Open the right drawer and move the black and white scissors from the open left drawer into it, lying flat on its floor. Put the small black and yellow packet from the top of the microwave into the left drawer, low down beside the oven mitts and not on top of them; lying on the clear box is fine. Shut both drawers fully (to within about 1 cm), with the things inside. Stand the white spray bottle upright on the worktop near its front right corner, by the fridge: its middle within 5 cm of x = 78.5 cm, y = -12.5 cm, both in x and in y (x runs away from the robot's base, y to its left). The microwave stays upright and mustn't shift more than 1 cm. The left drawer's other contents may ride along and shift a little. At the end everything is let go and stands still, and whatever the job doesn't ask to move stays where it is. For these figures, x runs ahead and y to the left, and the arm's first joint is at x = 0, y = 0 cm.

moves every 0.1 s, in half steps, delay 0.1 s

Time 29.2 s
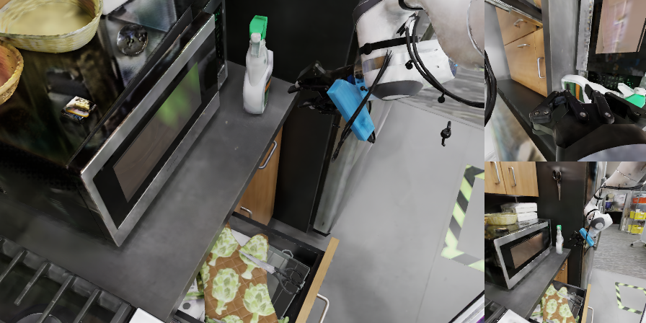C555 R527707436428563529444422529042e592583340

R524602481509504509500
R524588483507504505500
R526594481505504507500
R524596481505504507500
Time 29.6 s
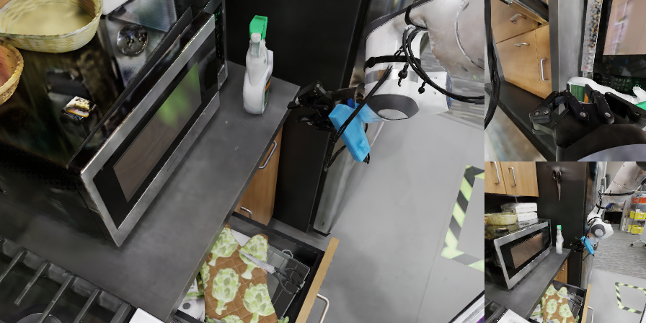C555 R527718434424556531450418526042e592588347

R524604481507504509500
R524592485507504505500
R525598487507504507500
R523602489507504507500
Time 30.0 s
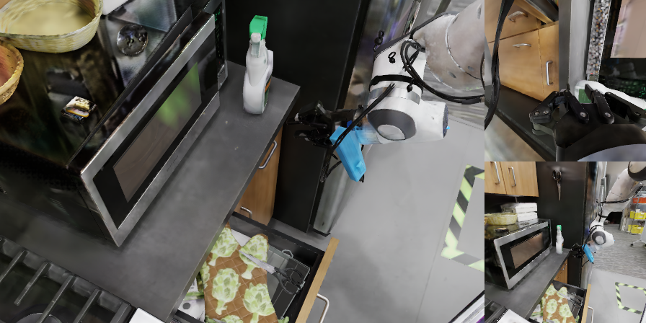C555 R527729431420550533456413523042e593595353

R521610489507504509500
R523596489505504505500
R512600497502504504500
R500602502502504502500
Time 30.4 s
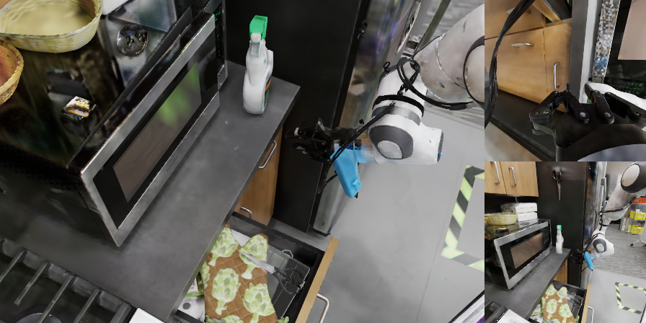C555 R527740429417543535462410519042e593605360

R489606505504504502500
R492590503
R484584504
R481572508499502494500
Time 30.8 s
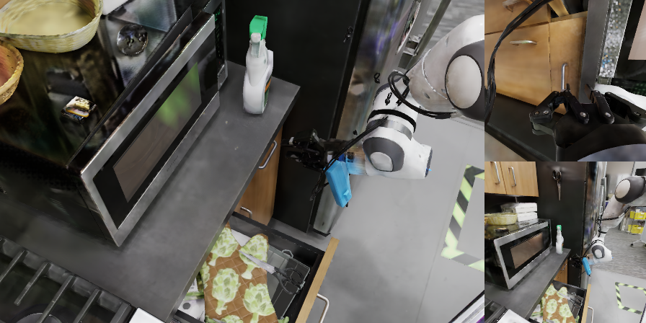C555 R524750431415538537466408517042e592615366

R477562511497502494500
R479558509497502492500
R485554506497502492500
R490552503495502491500
